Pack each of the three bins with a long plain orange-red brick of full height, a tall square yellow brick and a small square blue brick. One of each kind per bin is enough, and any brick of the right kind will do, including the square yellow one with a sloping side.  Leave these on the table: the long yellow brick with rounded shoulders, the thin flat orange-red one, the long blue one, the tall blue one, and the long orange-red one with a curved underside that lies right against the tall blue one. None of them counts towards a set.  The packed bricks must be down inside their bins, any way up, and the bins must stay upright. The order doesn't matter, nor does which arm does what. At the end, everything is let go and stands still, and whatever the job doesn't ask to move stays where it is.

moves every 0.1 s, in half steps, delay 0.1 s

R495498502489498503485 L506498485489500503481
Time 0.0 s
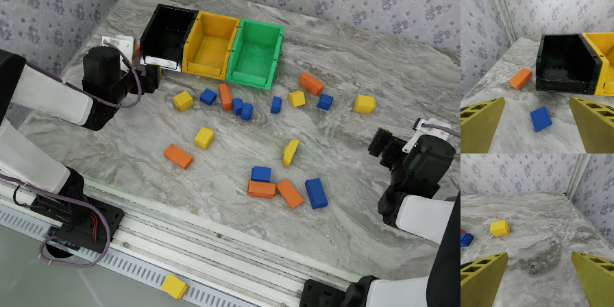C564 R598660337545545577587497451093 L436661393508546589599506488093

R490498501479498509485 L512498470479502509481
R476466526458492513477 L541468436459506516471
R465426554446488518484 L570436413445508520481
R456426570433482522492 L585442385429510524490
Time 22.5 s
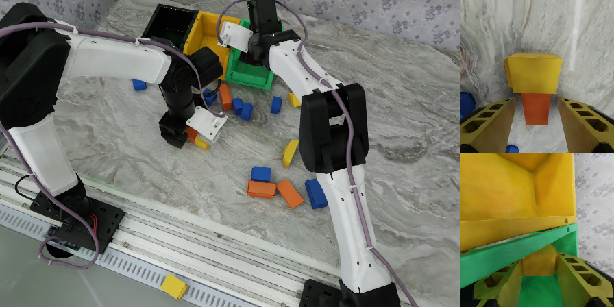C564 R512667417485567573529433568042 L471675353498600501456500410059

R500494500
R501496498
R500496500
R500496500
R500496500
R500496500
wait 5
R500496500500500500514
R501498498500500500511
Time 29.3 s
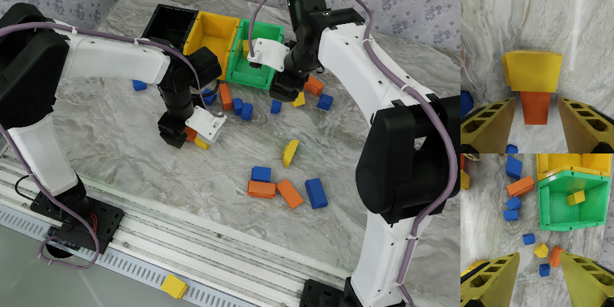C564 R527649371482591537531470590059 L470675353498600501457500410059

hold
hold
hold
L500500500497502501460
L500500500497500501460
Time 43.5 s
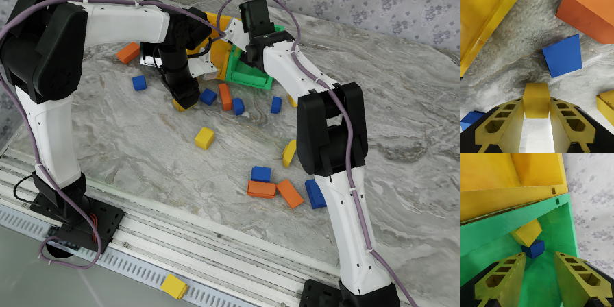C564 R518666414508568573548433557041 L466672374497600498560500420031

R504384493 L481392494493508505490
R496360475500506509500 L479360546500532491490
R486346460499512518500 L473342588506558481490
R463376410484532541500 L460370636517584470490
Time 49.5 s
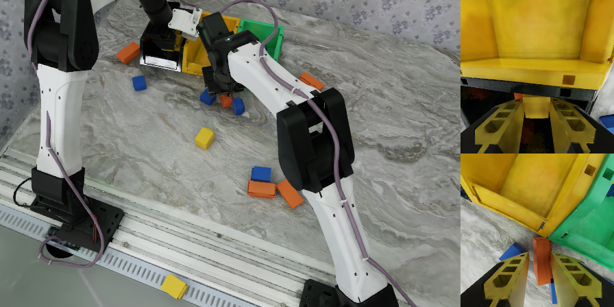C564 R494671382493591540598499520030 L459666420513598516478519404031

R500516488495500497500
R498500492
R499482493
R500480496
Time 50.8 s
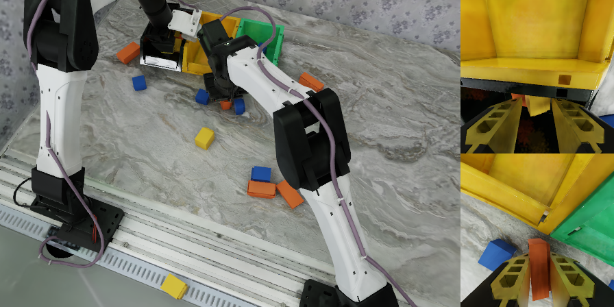C564 R495675380494594535598498520021 L458666420513598516478519404041

R499476502 L501484503
R501468494502500501490 L500474504
R508432477502498501490 L497432505
R514406462501494498490 L495394504
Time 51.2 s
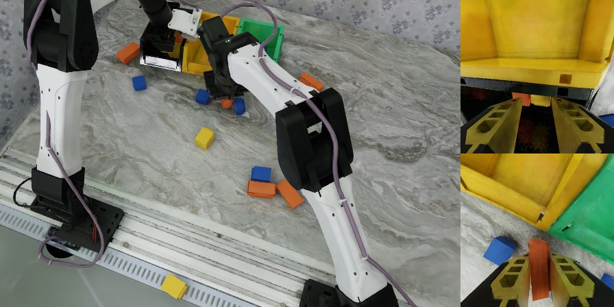C564 R495672380494593536598498520021 L459665420513598517478519404041

R530370480516470495490 L478386490499490497500
R541346505533446494490 L456400473494478494500
R550366546547422485490 L406448438485446485500
R555394586556408481490 L372480426482416474500
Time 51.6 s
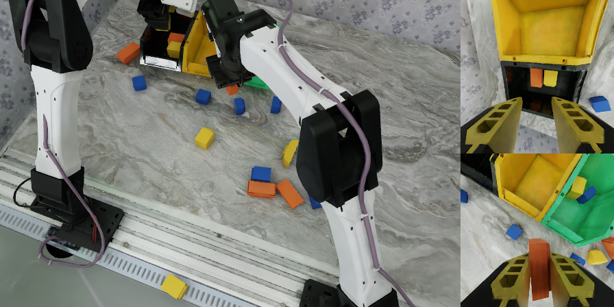C564 R499649376491590543594493534021 L456647421515596523484525404041

R551454622557400472490 L353506415483396461514
R539502634555394464490 L357506436492386452514
R522532632547396462490 L373520452497388448509
R511552632540400461490 L383532459496392445500
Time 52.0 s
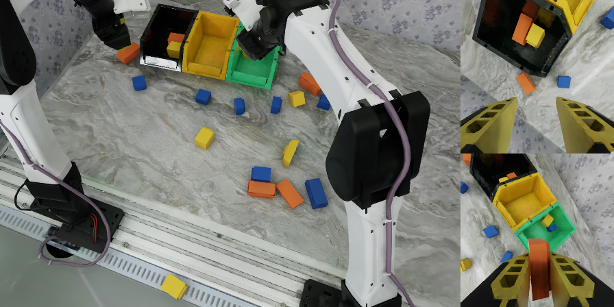C564 R512636390482579559571469563021 L429646403516596521537514408054

R496558597528422470490 L424534480498420455500
R489552560517442482490 L457530494500446463500
R481540530508462493490 L495514513505472475500
R477528521506474501490 L512506511505488482500
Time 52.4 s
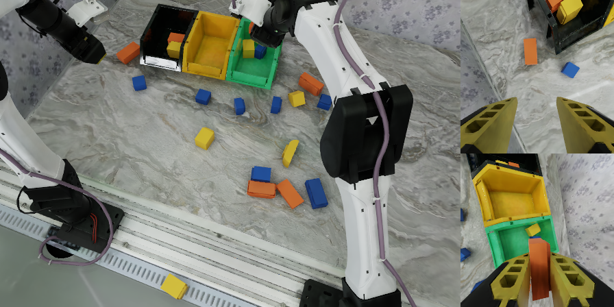C564 R516640403475575561541451577021 L413651396521594527574502432055

R481534517503484504490 L514498512505494487500
R484540516500488504490 L511500509503498490500
R484540516499490506490 L510502506502500492500
R485540515499490506490 L509504505502500492500
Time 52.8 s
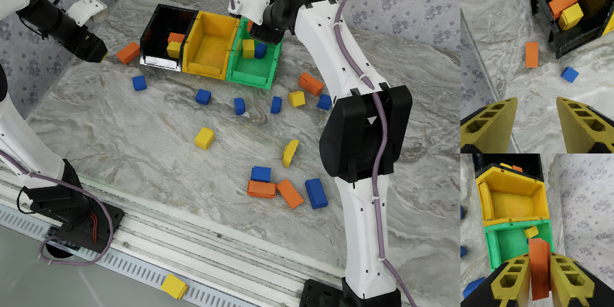C564 R515639403473574562536448578021 L414651397523593529576501435055

R487538515499492506490 L507506504501500494500
R492526514500496504490 L505506503
R496510511 L502504501
R500494509 L500504500
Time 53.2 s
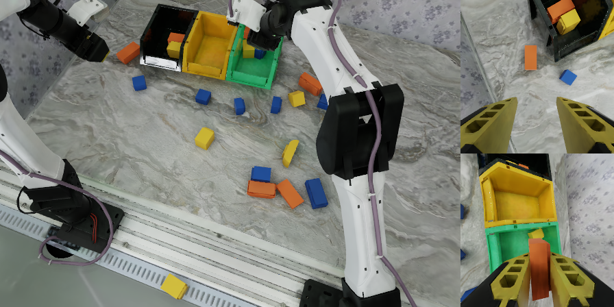C564 R513646404470575558534451580021 L415651397526592530576500435055

R501482507 L498504499
R502486505 L498504499
R502494501 L498504499
L498504499
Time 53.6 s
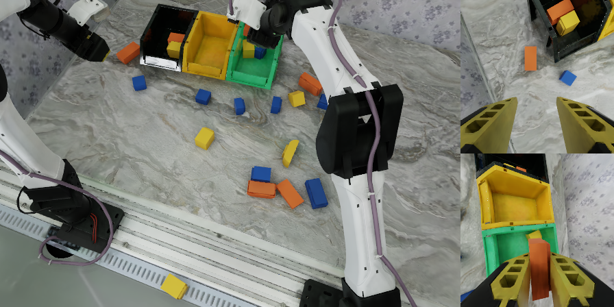C564 R513644405469574560534450579021 L415651398526591531576500435055

R502502497 L498504499
R502504497 L498504499
R502504497 L498504499
R502504497 L498504499
R502504497 L498504499
R502504497
R502504497
R502502497
R502504497
R503510504502500501490 L499506497494500503490
R502516513504500500490 L497508496490498506490
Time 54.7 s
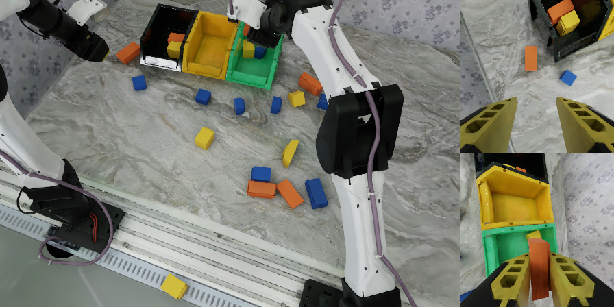C564 R513644405469574560534450579021 L415651398526591531576500435053

R497536521506500501490 L502508505481498513495
R491550529508502502490 L505502516476498519500
R490560526 L507494520480498519500
R485582523 L515500527478498522500
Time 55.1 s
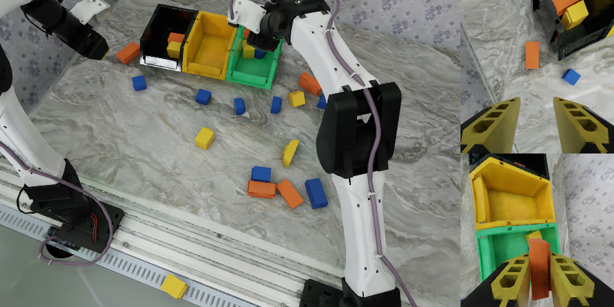C564 R513648407469572561535448578021 L415653400522594524577498436046

R481596521498500499490 L516510529475498525500
R481576517 L511510525479498521500
R485558510 L512530520482498520500
R487536507498502499490 L510546515482498520500
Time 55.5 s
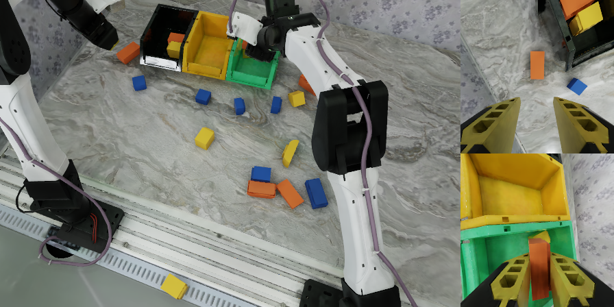C564 R512660409469574560534450579021 L417655407515598516577499436046

R487522507 L514554528485500519500
R488522505 L514544524488500516500
R488522505 L511534518490500513500
R486522504 L509524517494500510500
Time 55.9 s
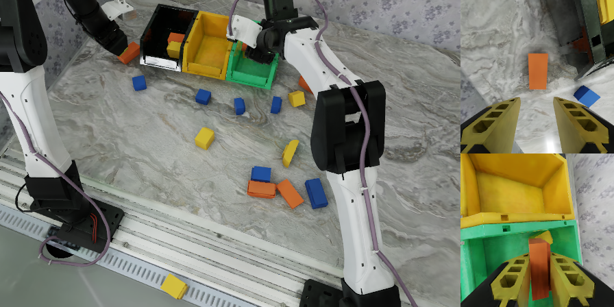C564 R512662410469573561534449579021 L420664410509599508577499436046

R487522502 L509524517497500510500
R487522502 L512526511495502509500
R487520502 L510522510498502508500
R490516501 L508516514501502507500
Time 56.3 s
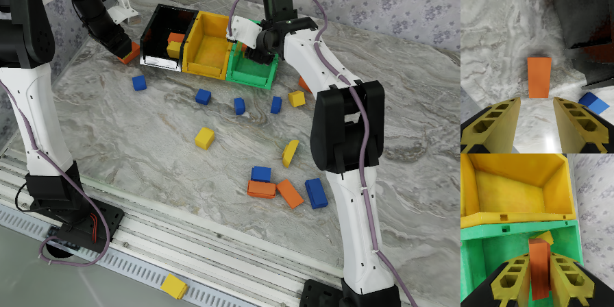C564 R512663410469574560534450579021 L420669411507600505577498436046

R492506502 L507512516
R495494504 L508512514
R502488505 L508512514503502504500
R502490505 L507514508
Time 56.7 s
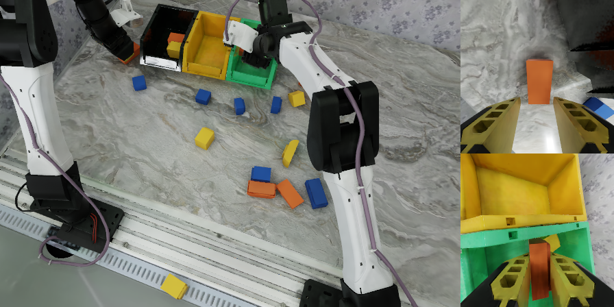C564 R510666409470575559534450580021 L421671412506600505577499436046

R502490505 L507518504
R503490504 L506514501
R501494503 L505514498
L506512497
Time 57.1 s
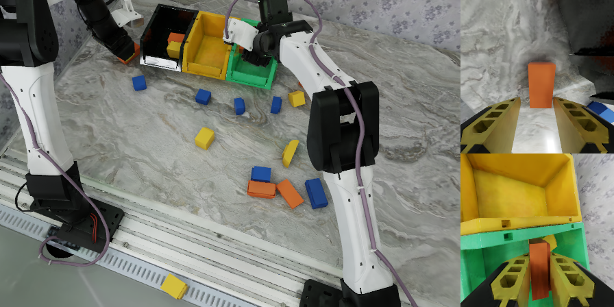C564 R510664410470574560535449579021 L421672413506600506577499436046

L507512495495502504500
L506512494495502504500
L507512495495502504500
L505508498
hold
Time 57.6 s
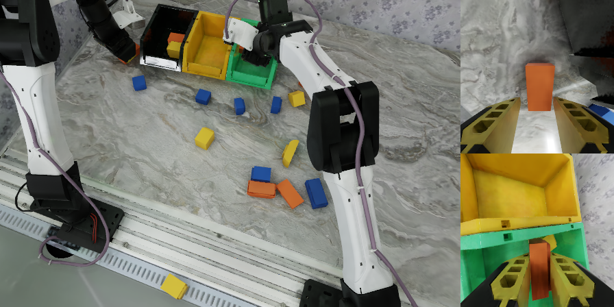C564 R510664410470574561535449579021 L422673413506600505576499435046

hold
L499496502
L499496502
L499496502
L499496502
L500496500
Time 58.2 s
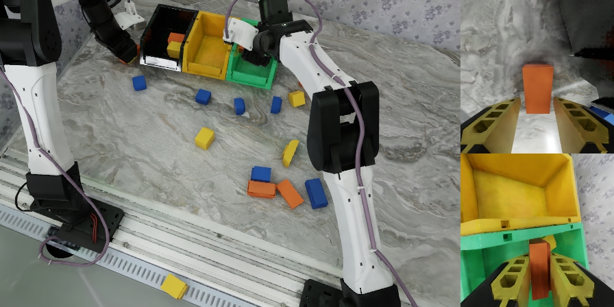C564 R510664410470574561535449579021 L422673413505600505576500435046

hold
hold
hold
R501502498498498499514 L499498497500500500473
R501502498498500499512 L500498500500500500473
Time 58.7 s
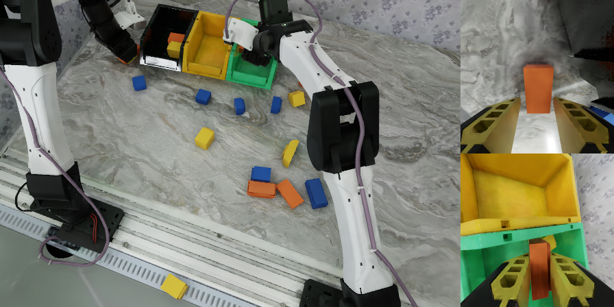C564 R510664410470573561535449579022 L422673413505600505576500435040

R499502497498498499509 L500498500500500500485
R500506496 L500498500500500500488
R500506496 L500498500500500500488
R500506496 L500498500500500500488
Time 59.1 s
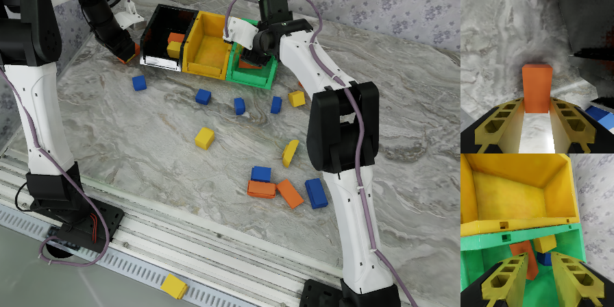C564 R510664410470573561535449579033 L422673413505600505576499435031

R501494494 L499488493497500501490
R504480493 L498478483493500501490
R514440483 L497436477493500501490
R521400475 L495398472491500500490
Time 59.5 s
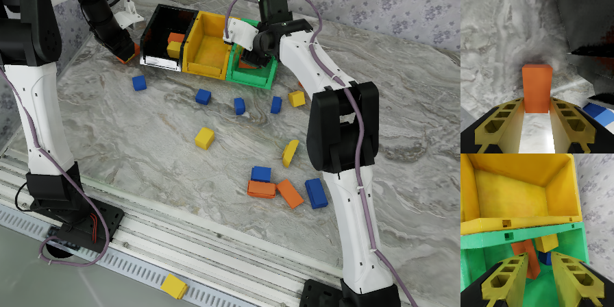C564 R510665409470575559535451580033 L422672412505600502576498435031

R535366462501500503500 L516356479507480492490
R549328454504502505500 L538326485520462488490
R577334428499510506500 L585334492534432473490
R599370397489514508500 L623350509545410461490
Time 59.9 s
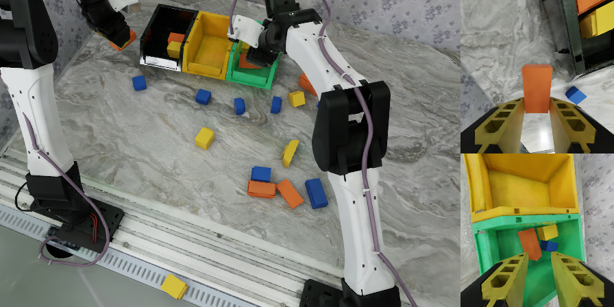C564 R515656405472578556535454582033 L424656411505600505582499443031

R615430365474518506540 L650396515539394451490
R619470353465522505540 L656436521531384441490
R618484351462524506540 L653468533517380436490
R615482349462526506521 L649478540511376435490
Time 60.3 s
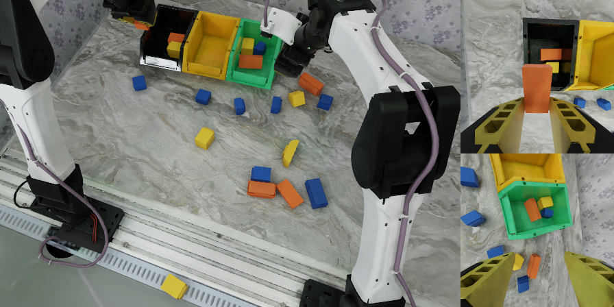C564 R534646387478584549543464582077 L447642409514596525598489484031

R614472346465528505511 L649486549503376437490
R611470342468528505500 L651504555495376440490
R611472340467530502500 L648526563485378446490
R608478336465530501500 L640542558477380451490
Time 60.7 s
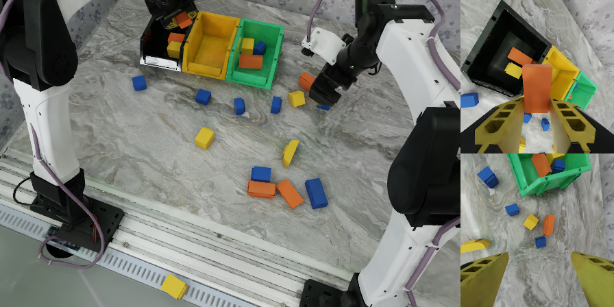C564 R554645367484592536556478580092 L474642412523592532586466537031

R609484334464528498500 L600534547479402463490
R611488331463528496500 L560528529481426476490
R613490327463528493500 L515512513488452489490
R611492326462526490500 L497502510494470494490
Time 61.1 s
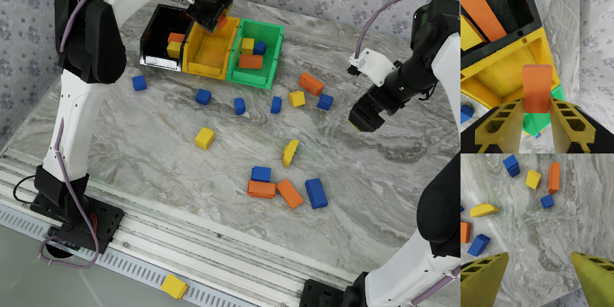C564 R574644347490597524570490570092 L493649418525591533556459572031

R608508329461524487500 L490500506498482499490
R602522330461522487500 L493500508503490499490
R575528359467516489500 L494500510504494500490
R549522388475510491500 L496500511
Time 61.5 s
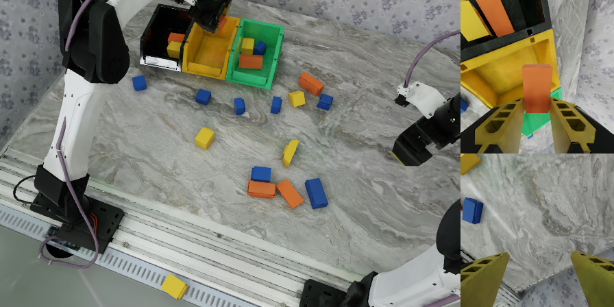C564 R594647326497600509581497558092 L492649418523592532548461578031

R518506427485502494500 L497500510
R501494453491498495500 L500500509
R495488468496496495500 L500500509
R493486468 L499498506
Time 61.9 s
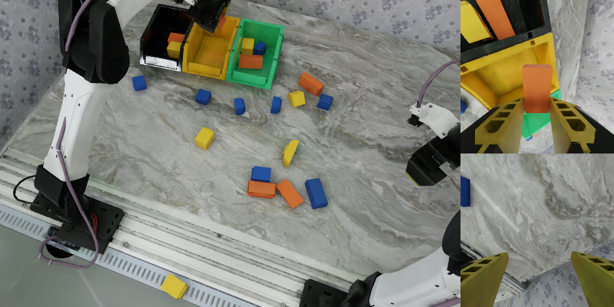C564 R599650318499600502583500556092 L492649418522592533547460579031

R493486468 L500498504
R493488468
R494488474
R495494481
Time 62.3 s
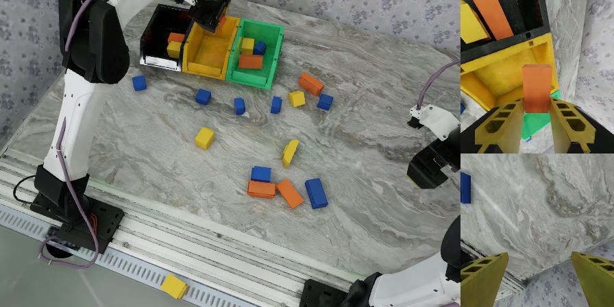C564 R598649316501600502583498556092 L492649419522591534547459578031

R496500486
R496504491
R497502494
hold
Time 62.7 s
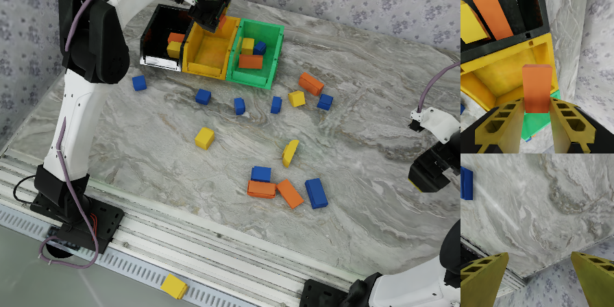C564 R598648315501600501582499557092 L492649419522591534547459578031

hold
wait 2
L497498501500496500490
L496498503501492503490
L494508506503482504490
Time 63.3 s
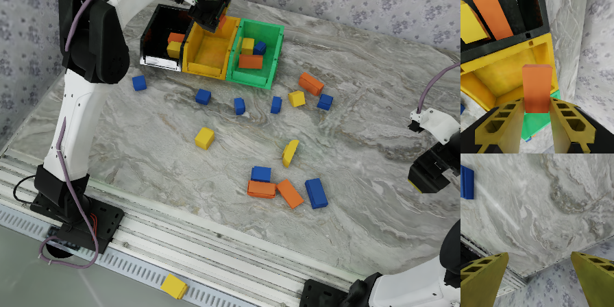C564 R598648314501600500582499557092 L492649419522591534547459578031

L493518512504474505490
L497554517504472505490
L504588518503474506490
L506606510499482506490
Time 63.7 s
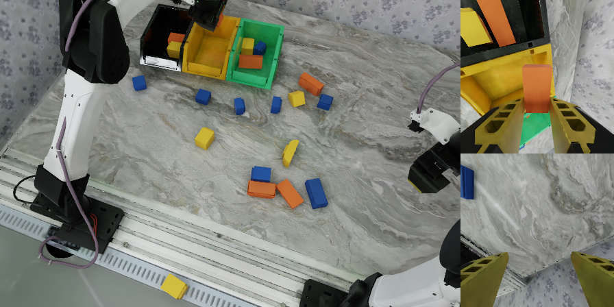C564 R598648314501600500582499557092 L490650421517591539539458582031

L508606507496490507490
L506582501495496504490
L504560500
L504540497
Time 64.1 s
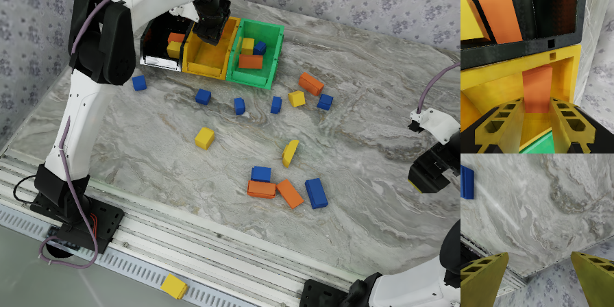C564 R598648314501600500582499557092 L491663422513592538536460584031

L502532497
L502524497
L501524494
L501524494495498504514
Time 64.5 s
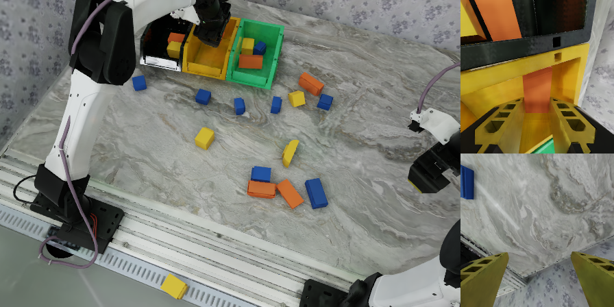C564 R598648314501600500582499557092 L491664422513591539536459584031

L499524493495498504510
L499522493495498504507
L501518494
L501512494
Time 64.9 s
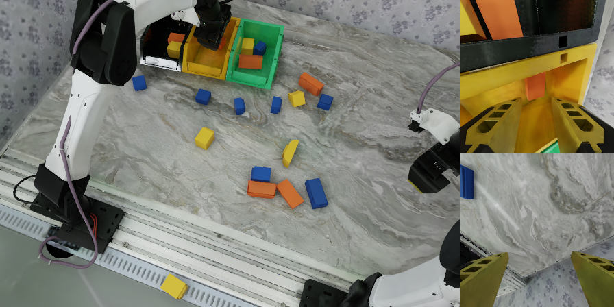C564 R598648314501600500582499557092 L491666422512592538536460584041

L500506496
hold
L493488492496500503500
L488482484493500505500
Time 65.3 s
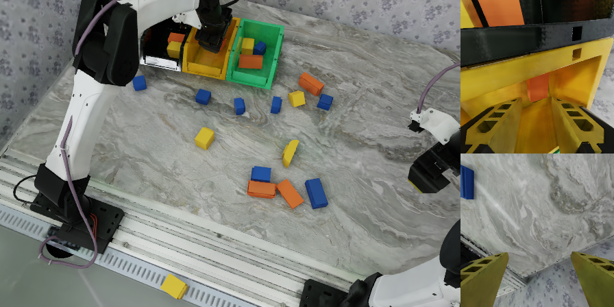C564 R598648314501600500582499557092 L491668422512592538536461585041

L485440478492500507500
L486400476493500505500
L492376482496500503500
L494378483499500502500
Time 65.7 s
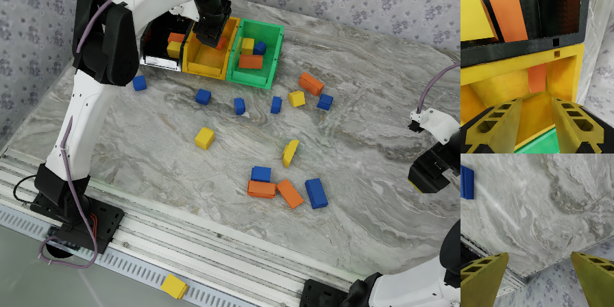C564 R598648314501600500582499557092 L491658421511593536536463585041

L507424463501516507500
L519472442498530515500
L542504393498558533507
L565476367507584536507
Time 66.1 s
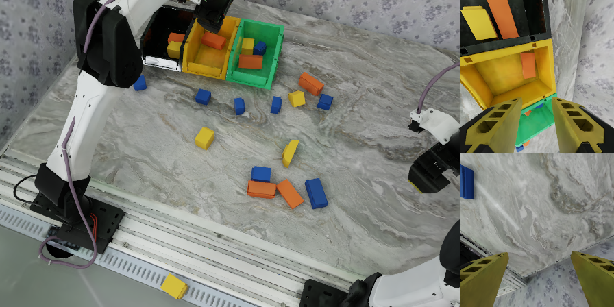C564 R598648314501600500582499557092 L493650417510593536543464583042

L582442353515602534506
L591420358523610529500
L589438366525612530500
L579468368522610535500
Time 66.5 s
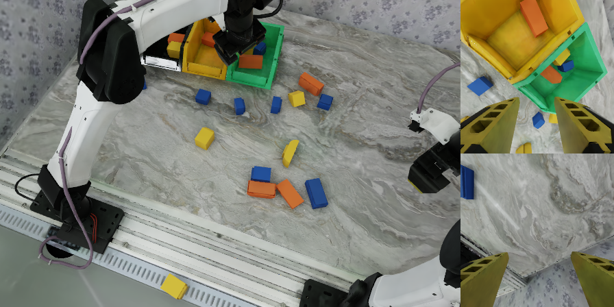C564 R598648314501600500582499557092 L507651390507595530584478550049

L574512372519608536500
L571538377517606535500
L551532414514582524500
L541510452514558512500
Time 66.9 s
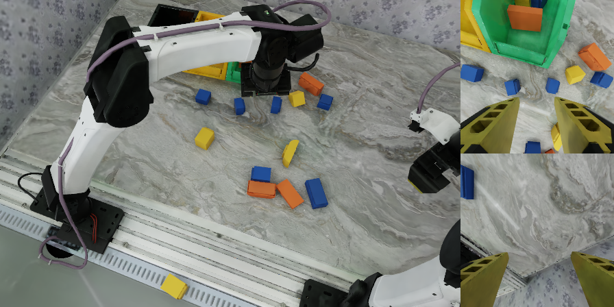C564 R598648314501600500582499557092 L518658366504595531600497497049

L524490490512532502500
L508486511510516499500
L499488513507508499500
L498488512505504498500
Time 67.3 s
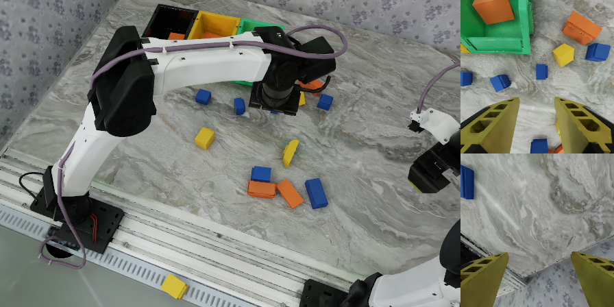C564 R598648314501600500582499557092 L523660360506594533598501479049

L498486512
L498486512
L500488509
L499486506
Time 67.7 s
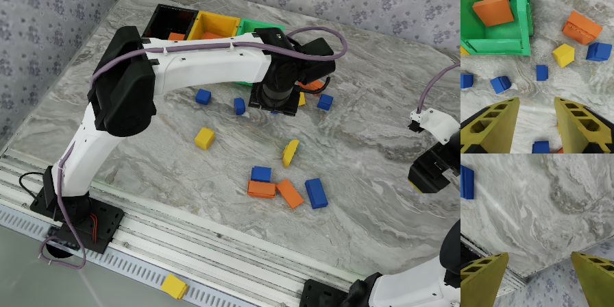C564 R598648314501600500582499557092 L522660361506594534597502477049

L499484506
L499484506
L500482504
L501482503
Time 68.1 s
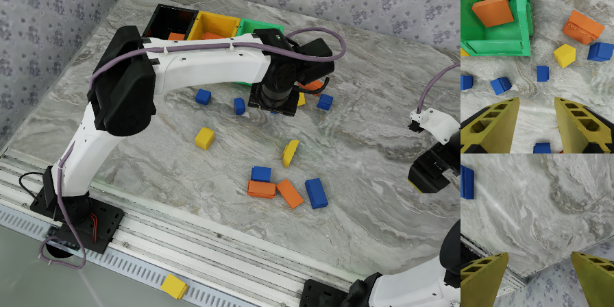C564 R598648314501600500582499557092 L522661362506594534597503477049

L502486501
L501494498
L501500498
hold
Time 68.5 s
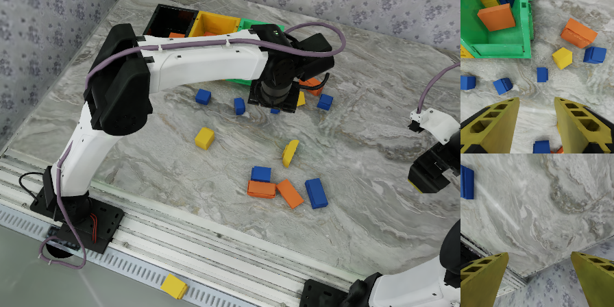C564 R598648314501600500582499557092 L522658362507593535597501477049

hold
L509512509
L519524520499498497500
L526540531
L532556536501496498500
L530574533
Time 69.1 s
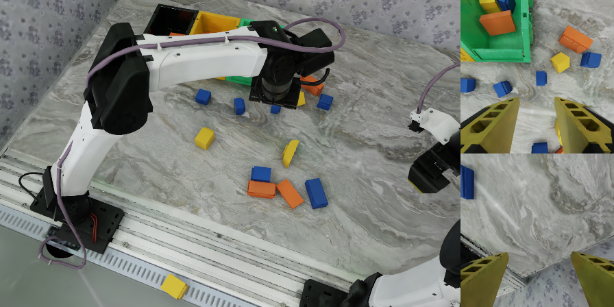C564 R598648314501600500582499557092 L524657365510593536598498478049

L525582525497498505500
L520570518497500505500
L516556516
L513550514
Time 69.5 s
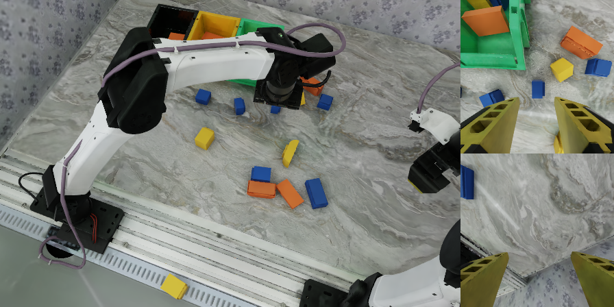C564 R598648314501600500582499557092 L526664368508593536598499480049

L511552513
L508558511496500507500
L505560507496500507500
L503560506495500509500
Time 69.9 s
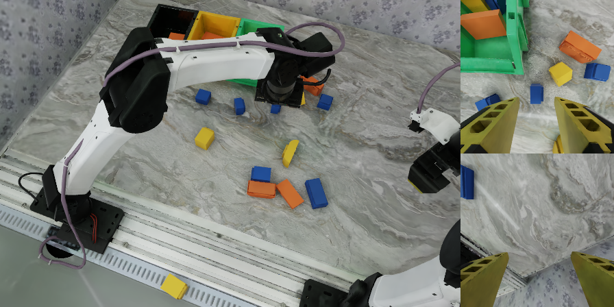C564 R598648314501600500582499557092 L527665370509592537598498480049

L502558505495500509500
L502554505496500507500
L503550504494502506500
L503544502495502504500
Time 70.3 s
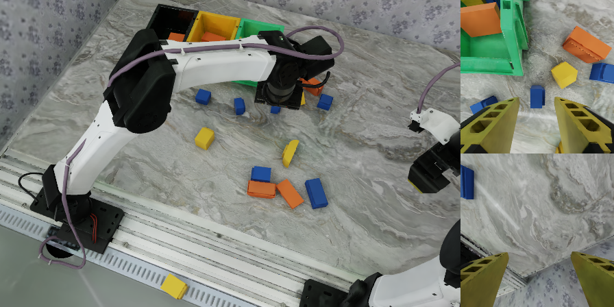C564 R598648314501600500582499557092 L527668370508593537598499481049

L502544501496502507500
L503544499494502506500
L501544498494502506500
L501540498495500504500
